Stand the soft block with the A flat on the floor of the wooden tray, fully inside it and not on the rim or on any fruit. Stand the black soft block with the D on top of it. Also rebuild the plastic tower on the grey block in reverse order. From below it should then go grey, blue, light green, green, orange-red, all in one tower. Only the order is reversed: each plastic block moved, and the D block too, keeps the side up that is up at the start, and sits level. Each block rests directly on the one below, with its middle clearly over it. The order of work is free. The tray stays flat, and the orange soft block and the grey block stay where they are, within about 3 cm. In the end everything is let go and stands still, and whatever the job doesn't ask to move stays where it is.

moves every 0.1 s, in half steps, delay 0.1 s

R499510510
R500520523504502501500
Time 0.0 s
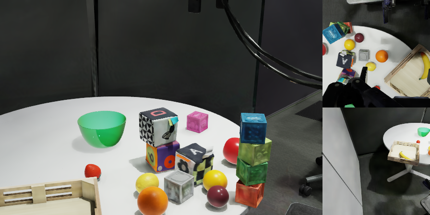C520 R522522431500600498438499422088e597452339

R500540544
R501556565504506501500
R502562573502506501500
R505568580
R504570584502504499500
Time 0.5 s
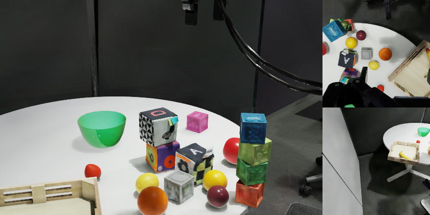C520 R521530439499600499435498424088e593451343

R504570584
R504552568502502499500
R502552567502502499500
R501552571502504501500
R498558581
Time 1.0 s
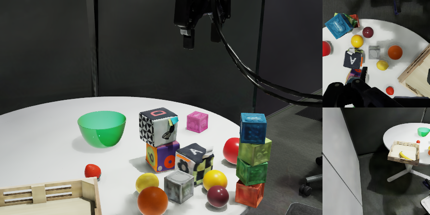C520 R522543449500600499433500426088e585449351

R500544568
R497550570502502501500
R497554572502504501500
R495562578
R496550565
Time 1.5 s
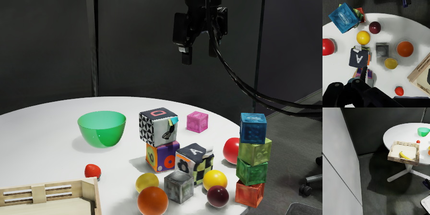C520 R522553459501600500431500428088e577449359

R498554568499504502500
R497558572
R497566578501504502500
R498552566
R498558566502502501500
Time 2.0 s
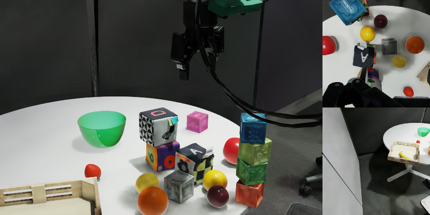C520 R522565468500600499428499430088e568451369

R498562568502504501500
R498570574
R499556564
R499560564502502501500
R499566564504504501500
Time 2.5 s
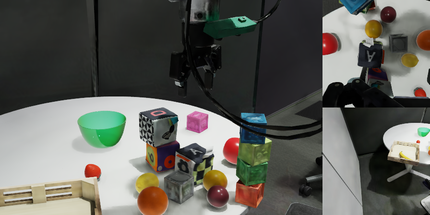C520 R521577476501600498427499432088e559455378

R498574568
R499560558
R497564555502502501500
R493570554501504502500
R493580556
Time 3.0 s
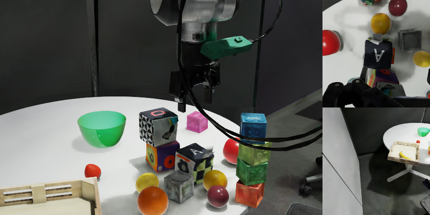C520 R522589483501600498424500435088e551461387

R495564548
R495570546504502501500
R493572542
R491572539503502503500
R492568537
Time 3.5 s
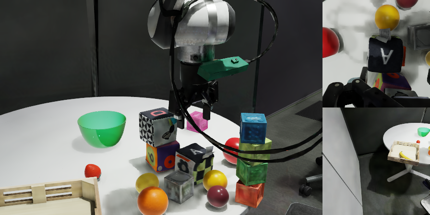C520 R522603488501600498422500437088e546468394

R493546533
R494536529
R493530525
R492528521
R493526519
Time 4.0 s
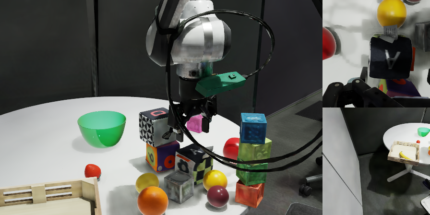C520 R522611490502600498422500437088e543474399

R493524519
R493522519
R493520519
R495520519
R495516519
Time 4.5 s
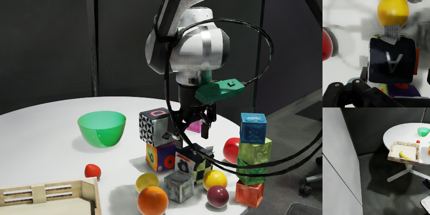C520 R522615490502600498422500437088e542476401

R495510517
R493506517
R493502517
R493500517
R493500517
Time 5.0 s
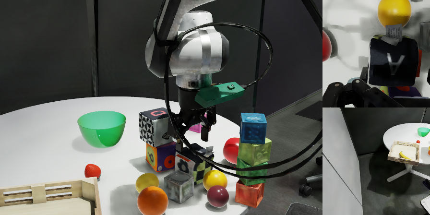C520 R522617490502600498422500437088e542477402

R494500515
R496500513
R498500508
R499500504
hold
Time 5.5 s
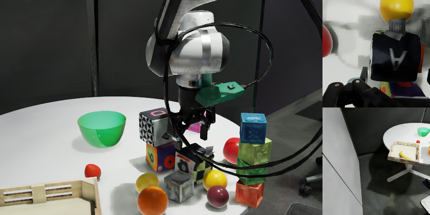C520 R521617492500600500423500437088e542477403

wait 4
R502512499
R504526499
R504552499
R504572499
R504560501
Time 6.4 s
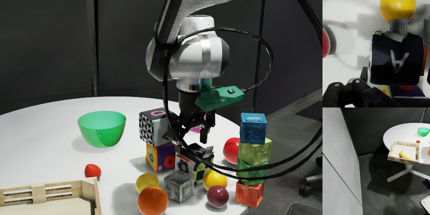C520 R521622492500600500422499437088e541479404

R501540502
R498516506
R496500505
R497494503
R499494502
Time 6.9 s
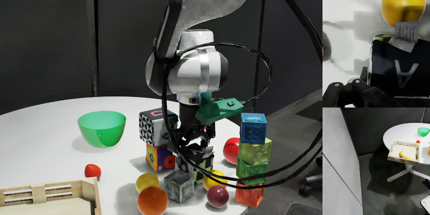C520 R522627492500600500423500437088e540483407

hold
hold
R501498496500498500460
R499498496500498500460
R499496496500498500460
